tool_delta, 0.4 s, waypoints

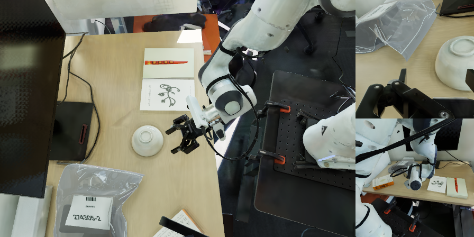R -32 855 251, -83 42 -37, -25 32 92, 86. Camera 950, 0 93 38, 100 0 0

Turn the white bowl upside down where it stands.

R524476459497490498502
